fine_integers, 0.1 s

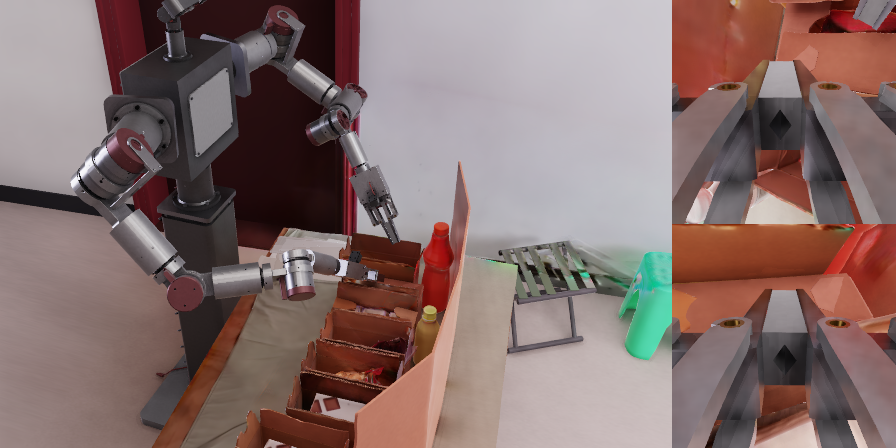R 501 -27 190, 38 70 -60, 92 -25 29, 0. L 519 57 270, 55 -29 -78, -83 -28 -48, 0. Camera 903 -1478 1393, -28 78 -56, 94 34 0
50145,-2662,18958,-19219,-16959,-12048,0,51877,5745,26989,-22030,18041,-9742,0

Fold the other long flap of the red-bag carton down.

50108,-2204,18287,-19417,-17413,-11660,0,51883,5742,27001,-22028,18041,-9745,0
